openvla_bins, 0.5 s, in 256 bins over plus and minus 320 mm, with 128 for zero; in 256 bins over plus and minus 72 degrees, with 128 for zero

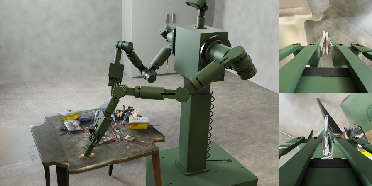R -179 12 2250, -12 99 7, 92 14 -37, 8. L -257 291 1608, -47 86 18, -26 -33 91, 14. Camera 860, 0 -94 -34

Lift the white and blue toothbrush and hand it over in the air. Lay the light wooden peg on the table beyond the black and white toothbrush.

128 128 128 128 128 128 3 128 130 129 128 128 128 24
